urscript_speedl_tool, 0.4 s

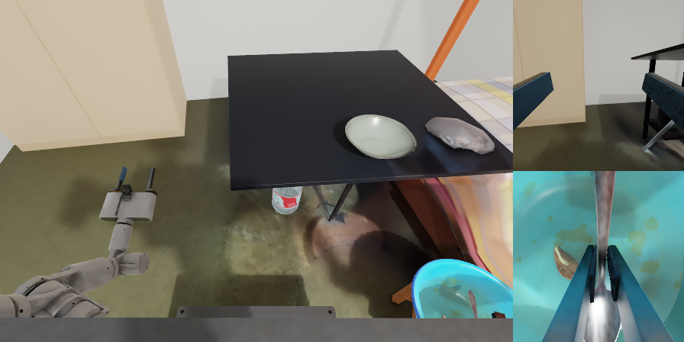R 734 946 158, 12 90 42, 96 0 -27, 11. L -425 658 583, 0 -24 97, 100 0 0, 94. Base. Camera 1282, 0 75 66, 100 0 0

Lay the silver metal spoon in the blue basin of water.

speedl(in_tool([-0.019, -0.003, 0.055, 0.03, -0.01, -0.03]), a=5) # right
rq_move(255) # right
speedl(in_tool([0.000, 0.000, 0.000, 0.00, 0.00, 0.00]), a=5) # left
rq_move(0) # left
set_base([0.000, 0.000, 0.000])
